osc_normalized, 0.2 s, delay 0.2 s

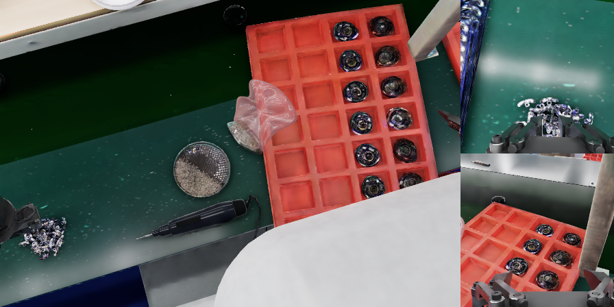R 287 -465 194, 74 28 -61, 35 -94 0, 89. L 313 379 28, 0 0 -100, 14 -99 0, 22. Camera 104 25 1084, 22 -7 -97, -29 -96 0

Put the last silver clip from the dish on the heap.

[0.000, 0.000, 0.000, 0.000, 0.000, 0.000, -1.00, 0.027, -0.155, 0.039, -0.004, 0.000, -0.005, 0.29]
